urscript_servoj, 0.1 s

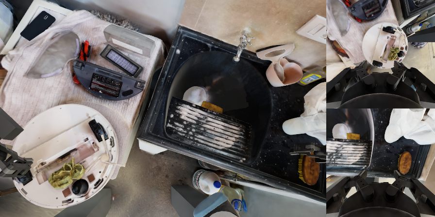R joints -235 -105 123 -105 -92 -38, 299 -521 335, -6 2 -100, -30 -95 0, 85. L joints -204 -116 115 -89 -90 18, 333 305 435, -1 1 -100, -67 -74 0, 85. Camera 311 17 935, 23 -12 -97, -3 -99 12
servoj([-4.1093, -1.8399, 2.1521, -1.8298, -1.6106, -0.6641]) # right
rq_move(1) # right
servoj([-3.5638, -2.0214, 2.0118, -1.5512, -1.5662, 0.3187]) # left
rq_move(0) # left

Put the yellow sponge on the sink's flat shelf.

servoj([-4.0524, -1.8649, 2.1263, -1.7718, -1.6132, -0.6024]) # right
